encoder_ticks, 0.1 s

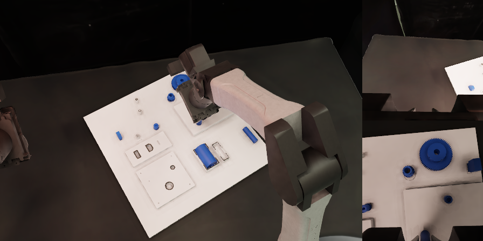R joints 13 111 82 -38 0 0, 402 -153 43, 38 9 -92, 23 -97 0, 18. L joints -1 72 72 -41 -1 0, 339 246 220, 75 1 -66, 0 -100 -1, 26. Camera -4 -3 809, 47 -12 -87, -25 -97 0
2201,3315,2986,1612,2048,2050,18,2036,2871,2862,1587,2038,2047,26

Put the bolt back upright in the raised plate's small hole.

2200,3315,3008,1603,2045,2050,61,2036,2871,2862,1587,2038,2047,26
